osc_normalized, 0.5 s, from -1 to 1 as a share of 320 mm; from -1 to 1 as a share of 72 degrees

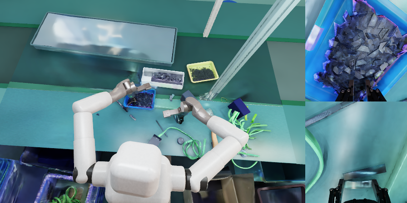R 401 -233 20, -2 7 -100, 98 19 -1, 59. L 514 102 27, 5 -8 -100, -86 -51 0, 23. Camera 23 -46 1250, 38 1 -93, 6 -100 1

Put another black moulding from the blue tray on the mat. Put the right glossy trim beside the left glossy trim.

[0.000, 0.000, 0.082, 0.000, 0.000, 0.000, -0.47, 0.001, 0.000, 0.083, -0.001, 0.003, -0.001, 0.54]
